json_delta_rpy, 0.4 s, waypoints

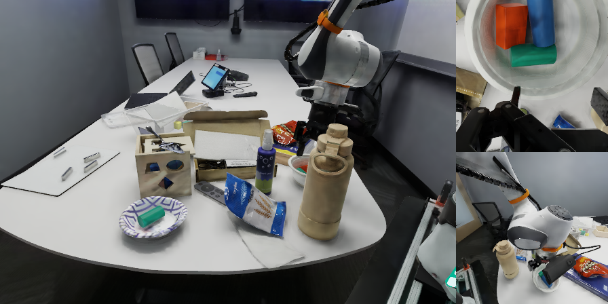R 374 -111 95, 3 21 -98, -97 26 3, 76. Camera 78 566 448, 61 -67 -43, -73 -68 2

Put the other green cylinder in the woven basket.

{"arm": {"position": {"x": 10.5, "y": -23.0, "z": -12.0}, "rotation": {"roll": -0.6, "pitch": -1.6, "yaw": 2.8}}}
